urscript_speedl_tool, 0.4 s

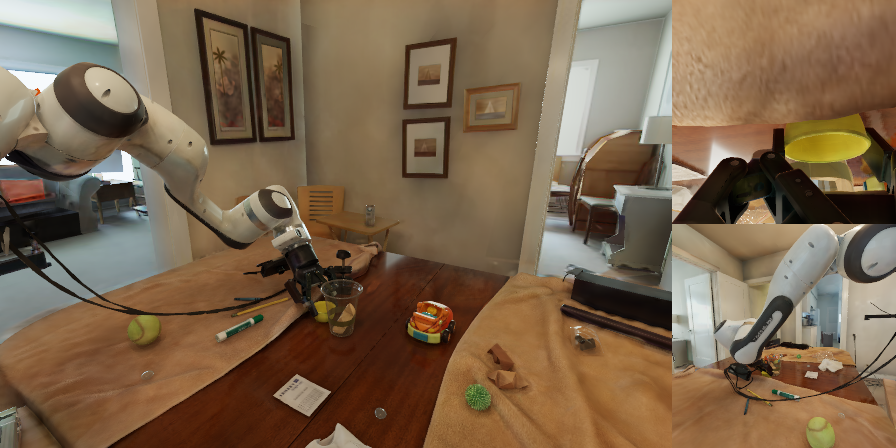R -31 415 719, 43 75 -51, 77 1 64, 59. Camera 445, 0 27 96, 100 1 0

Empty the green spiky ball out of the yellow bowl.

speedl(in_tool([-0.001, 0.000, 0.000, -0.01, -0.01, 0.00]), a=5)
rq_move(199)
